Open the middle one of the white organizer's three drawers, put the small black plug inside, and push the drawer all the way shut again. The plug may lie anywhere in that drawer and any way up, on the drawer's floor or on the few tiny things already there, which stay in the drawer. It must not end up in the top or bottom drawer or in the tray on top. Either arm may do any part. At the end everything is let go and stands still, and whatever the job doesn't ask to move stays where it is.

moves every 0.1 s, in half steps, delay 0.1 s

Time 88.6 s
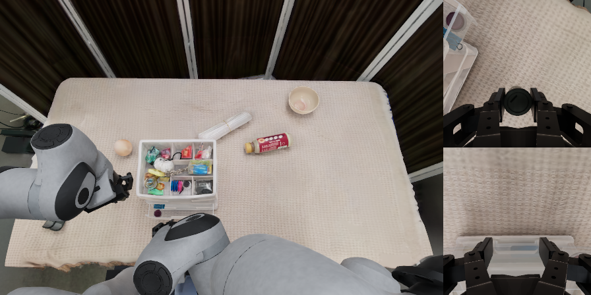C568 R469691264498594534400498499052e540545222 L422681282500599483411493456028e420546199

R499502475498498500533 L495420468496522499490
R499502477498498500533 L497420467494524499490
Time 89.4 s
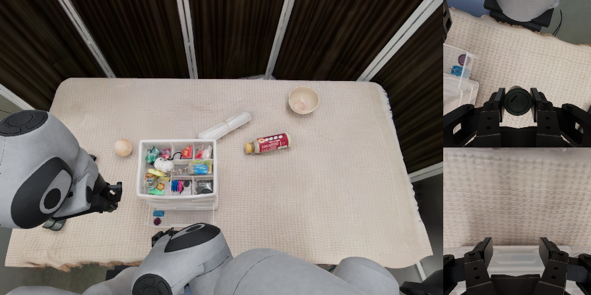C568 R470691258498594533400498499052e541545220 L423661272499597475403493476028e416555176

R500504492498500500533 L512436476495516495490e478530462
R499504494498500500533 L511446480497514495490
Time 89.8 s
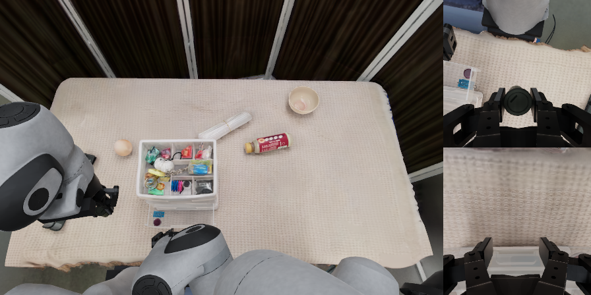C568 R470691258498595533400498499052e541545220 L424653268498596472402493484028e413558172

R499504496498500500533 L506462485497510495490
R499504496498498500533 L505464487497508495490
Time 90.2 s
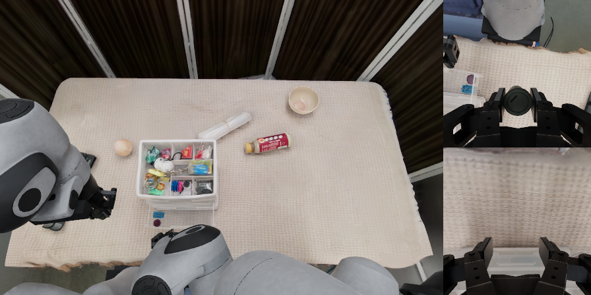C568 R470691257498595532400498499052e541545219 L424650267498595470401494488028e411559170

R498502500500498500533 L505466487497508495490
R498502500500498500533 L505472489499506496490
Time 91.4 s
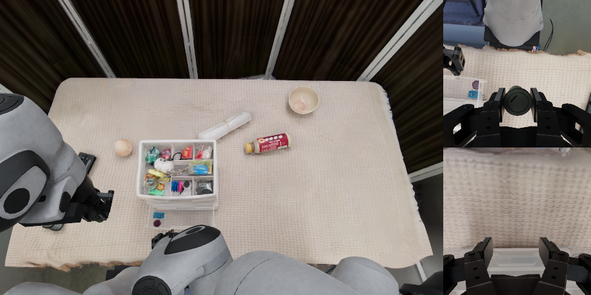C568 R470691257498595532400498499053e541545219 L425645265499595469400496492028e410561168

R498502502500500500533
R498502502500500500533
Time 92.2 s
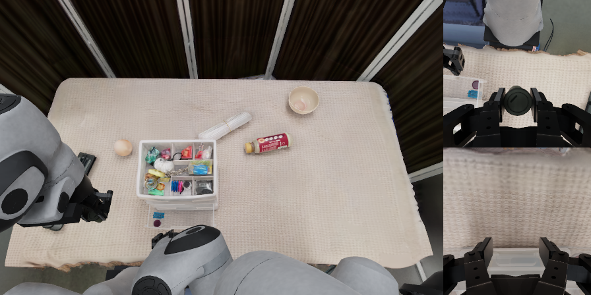C568 R470691257498595532400498499053e541545219 L425645265499595469400496492028e411561168

R498502502500500500533
R498502502500500500496
hold
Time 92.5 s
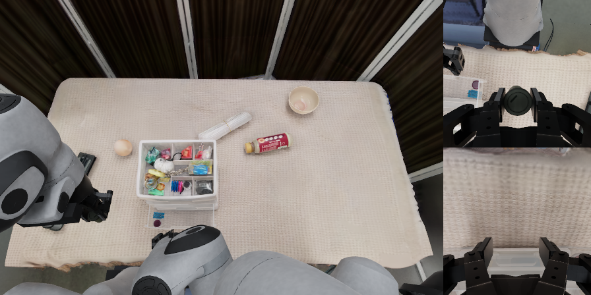C568 R470691257498595532400499499053e541545219 L425645265499595469400496492028e411561168

hold
hold
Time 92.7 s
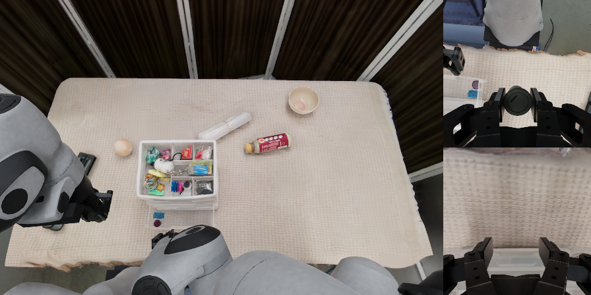C568 R470691257498595532400499499053e541545220 L425645265499595469400496492028e411561168

hold
hold
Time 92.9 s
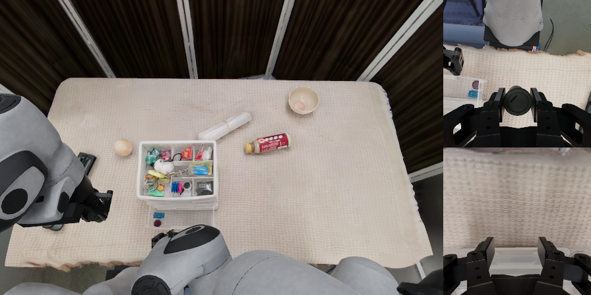C568 R469691257498595532400498499048e541545220 L425645265499595469400496492028e411561168

hold
hold
hold
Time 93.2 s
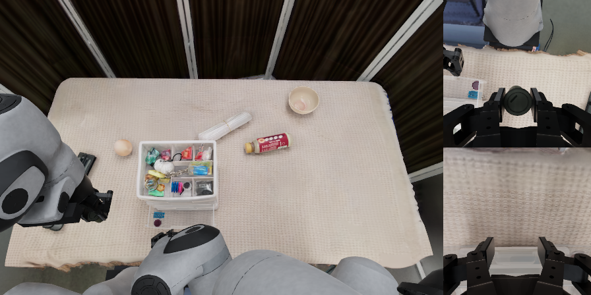C568 R469691258498595532400498499048e541545220 L425645265499595469400496492028e411561168

hold
hold
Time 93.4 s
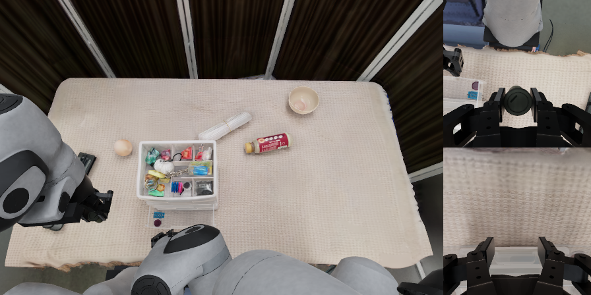C568 R469691258498595532400498499048e541545220 L425645265499595469400496492028e411561168

hold
R501500486495500503500
R503500476493502505500
R503498468490502506500
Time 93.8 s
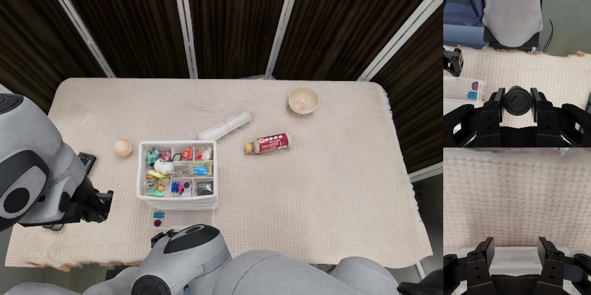C568 R469691257498595532400498498048e541545220 L425645265499595469400496492028e411561168

R505498462488502508500
R512488466491504504500
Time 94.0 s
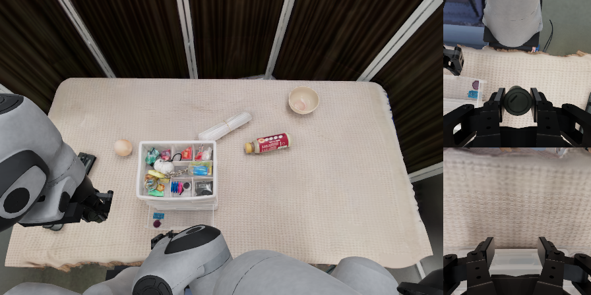C568 R469691256497595531400497498048e541545220 L425645265499595469400496492028e411561168

R521476470492502500500
R542446470495502493500 L512506501502502502490
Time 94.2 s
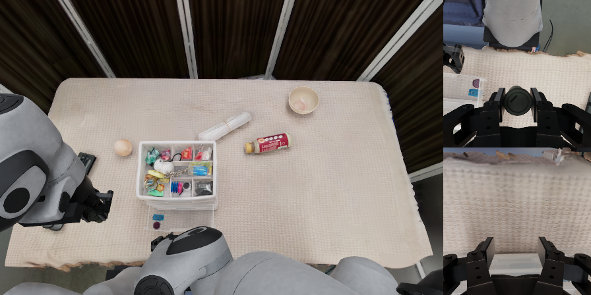C568 R469692254496596529400496500048e541545219 L425645265499595469400496492028e411561168

R562420469497502487500 L523510497503502505490
R587392462498502481500 L555526492506508510490
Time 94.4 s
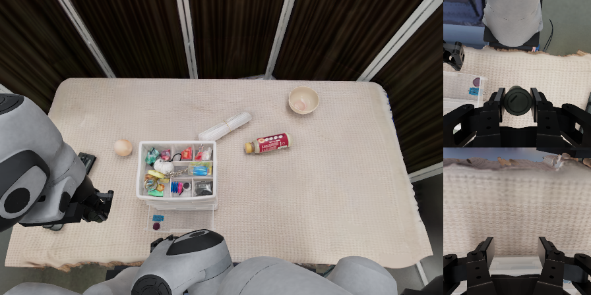C568 R470690253499596527400498500048e544545218 L426645265499595469400496492028e411561168

R601374453498502481500 L583540486509512514490
R611366437498502483500 L619558484516514520490
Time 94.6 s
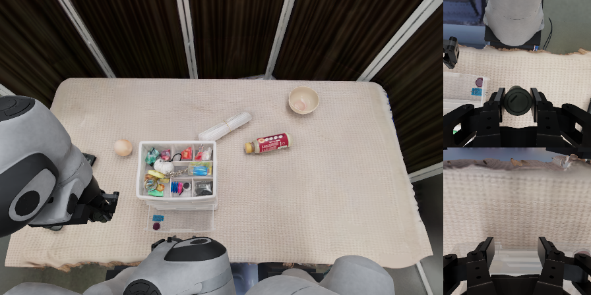C568 R474684252505596528400505501048e552544214 L429647265496595470400495494028e411561169

R615366426497500487500 L644568481522516521490
R616372405494498490500 L657574487529516519490
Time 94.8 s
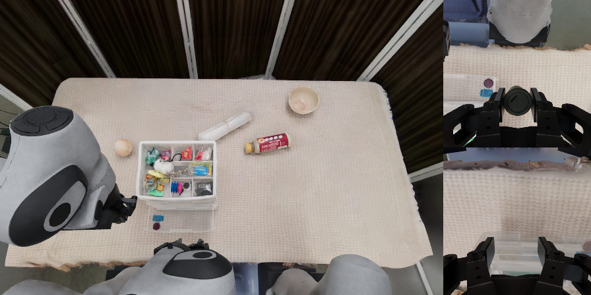C568 R479674249511595529401510503048e565544210 L438651264491596474400490498028e411560169

R613378392493498494500 L660576491533514516490
R606392387494496499500 L651572502535510510490
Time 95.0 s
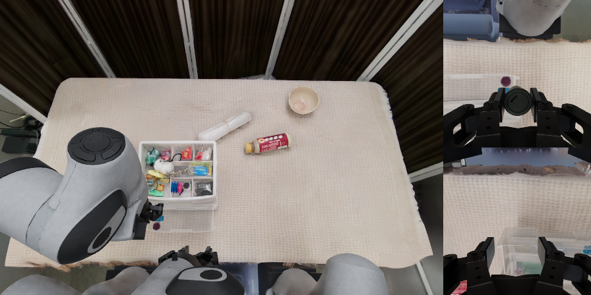C568 R486664244514595529401514503048e580548207 L450656263486597482401486502028e409559171

R599404389494496499500 L642568508534508506490
R587424405494496501500e648598515 L618558513529506500490
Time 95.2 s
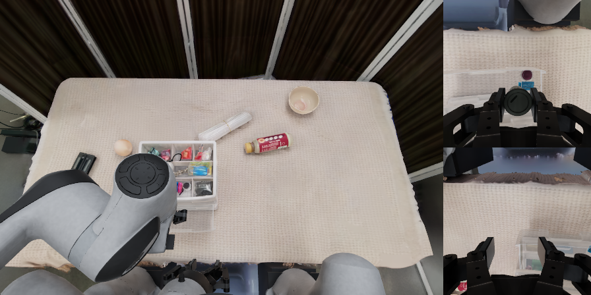C568 R492655236516594529401515503048e593553207 L462661263483598493401484504028e409557175

R576442419494496501500e614584520 L601550515525502498490
R559464438494498501500 L573536511517500496490
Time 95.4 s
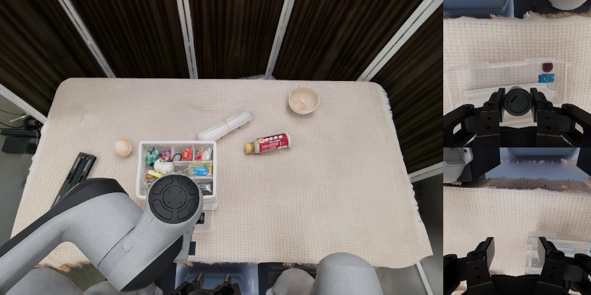C568 R497648230515594530401515501048e603559208 L470666265483599501402483505028e411554180

R546478451492500498500 L554524508513498497490
R535492465492502498500 L532510503507498497490
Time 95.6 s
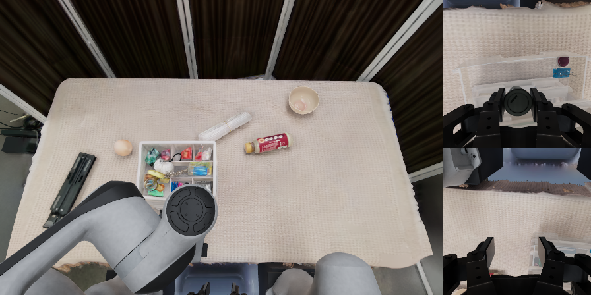C568 R500644227514594530401515500048e608563210 L475669266484598506402484506028e414551184

R527500473492504498500 L520500501
R524504477492504498500 L515494499
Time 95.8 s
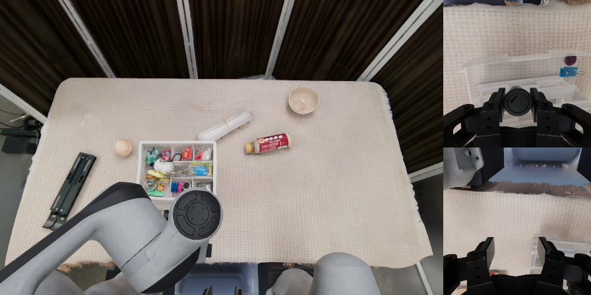C568 R500643226514594530401515500048e610565210 L477670266484598507401484506028e416550185

R522506476493502496500 L513492499
R522504476493502496500 L513492499
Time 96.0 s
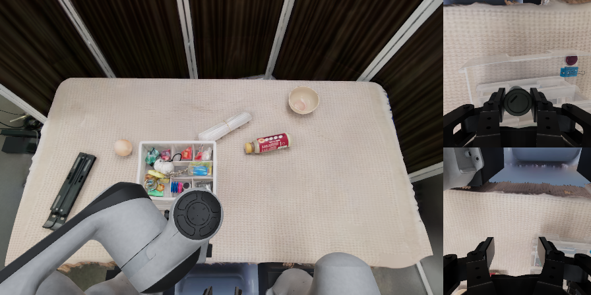C568 R501643226514595530401514500048e610565210 L477671266484598507401484506028e416550185

R522504476493502496500 L513492499
R519504482 L513492499
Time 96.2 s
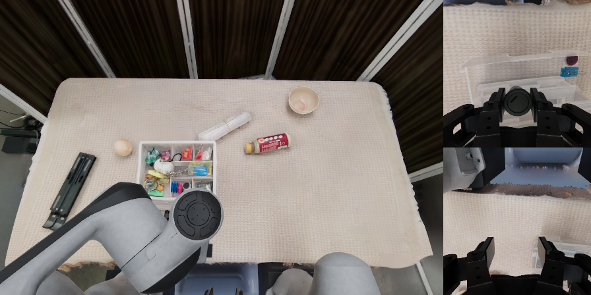C568 R501644225515595528401515500048e610565210 L478670266484598508401484505028e416550186

R513502489 L508494500
R509500496 L504496501
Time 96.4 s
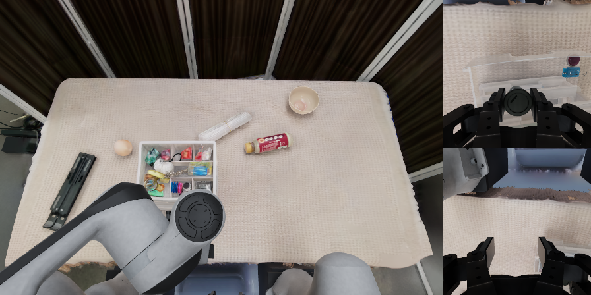C568 R502644223516595527401517501048e611565210 L479670266485599508401484504028e416550186

R506502501
R503504503 L497500503
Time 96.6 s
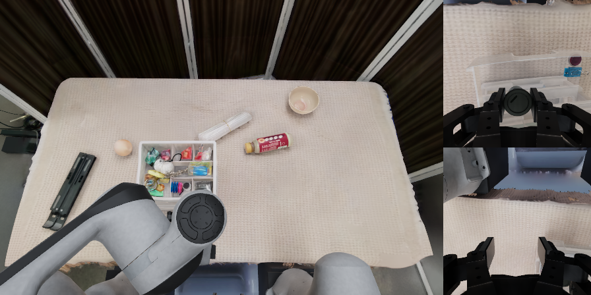C568 R503643223516595527401516501048e611566210 L479670266485599508401485504028e416550186

R502506502 L495500503
R502506502 L495500503
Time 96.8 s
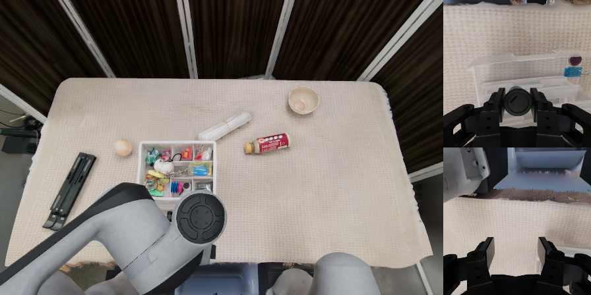C568 R503643223516595527401516501048e612566210 L479670266485599509401485504028e416550186

R500506502 L495500503
R498502502 L495500503
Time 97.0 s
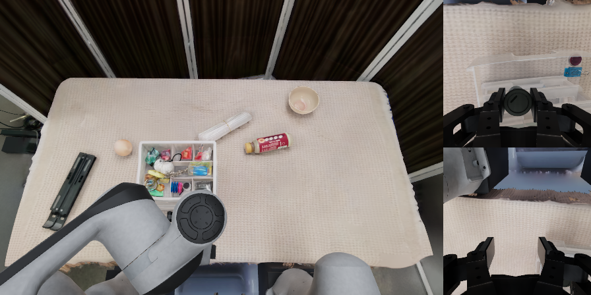C568 R504644223516595527401516501048e612567210 L479670266485599508401485504028e416550186

L496500501
R496500501 L496500501
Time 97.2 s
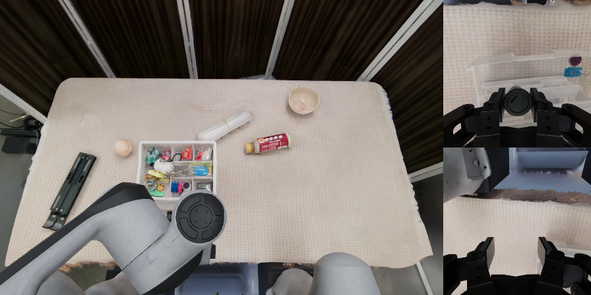C568 R504644223516595527401517500048e612567210 L479670266485599508401485504028e416550186

R496500501
R496500501
R496500501 L492508500
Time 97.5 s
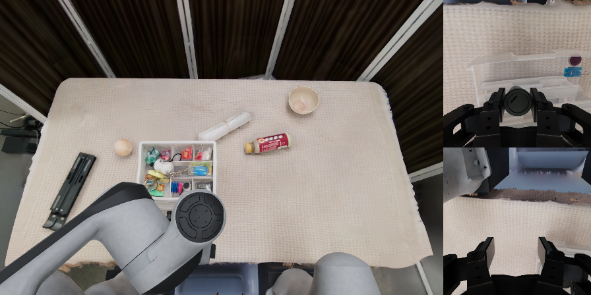C568 R504644223516595527401516500048e612567210 L479670266485599508401485504028e416550186

L487518501501502504490
L482540500500502508490
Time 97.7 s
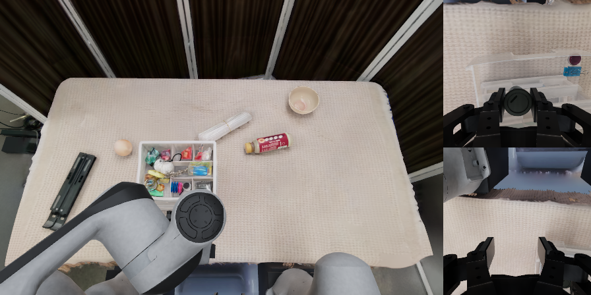C568 R504644223516595527401516500048e612567210 L479670266485598509401485504028e416550186

L475558501500502508490
L481554502501500506490
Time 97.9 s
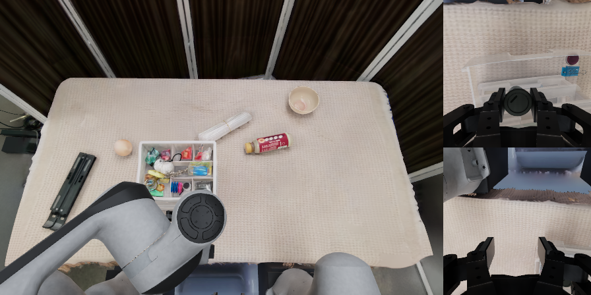C568 R503644223515595527401516500048e612567210 L478671266483598509402483505028e416550187

L487558501
L495554503
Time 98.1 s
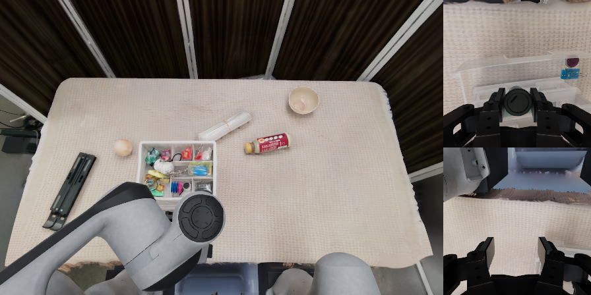C568 R503644223515595527401516500048e612567210 L476675266482598508402481505028e418549189

L499552504
L498544502
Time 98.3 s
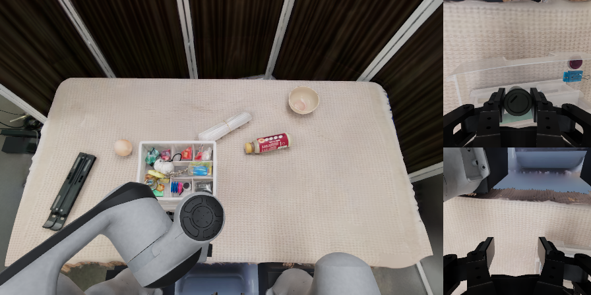C568 R503644223515595527401516500048e612567210 L476678266482598508402481505028e421547192

L498540502
L498534502
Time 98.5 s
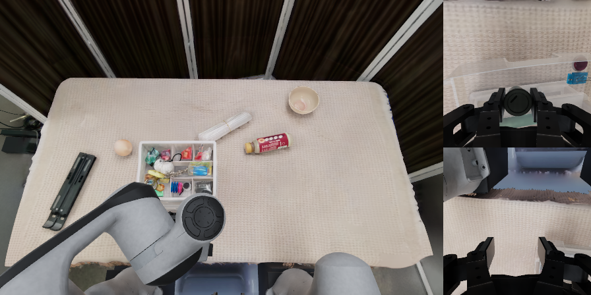C568 R503644223515595527401516500048e612567210 L476681266481598508402481505028e423546194

L498530502
L498528502
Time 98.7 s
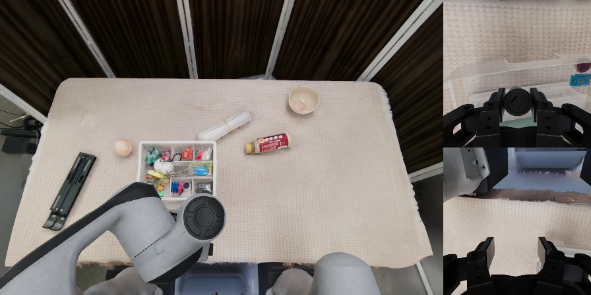C568 R503644223515595527401516500048e612567210 L476683266481598508402481505028e425546196

L498528502
L498528500
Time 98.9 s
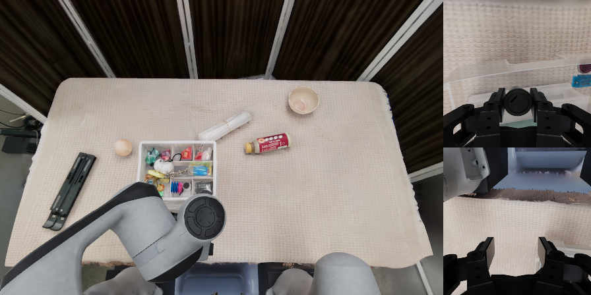C568 R503644223515595527401516500048e612567210 L476684266481598508402481505028e427545198

L498526500
L496520499
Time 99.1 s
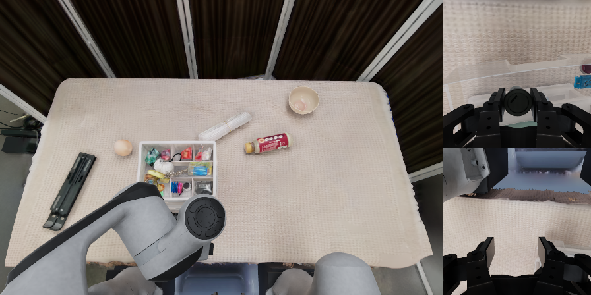C568 R503644223515595527401516500048e612567210 L476685267481598508402481505028e428545199

L496514499
L498510500
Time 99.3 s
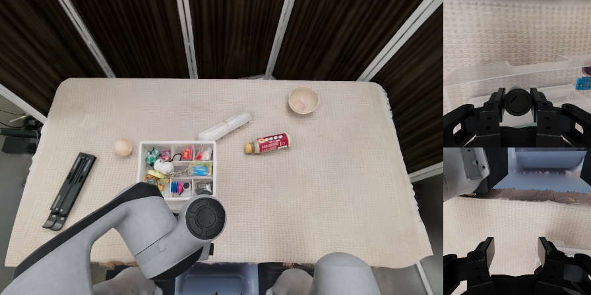C568 R503644223515595527401516500048e612567210 L476686266481598508402480505028e429545200

L498508502
L498508502
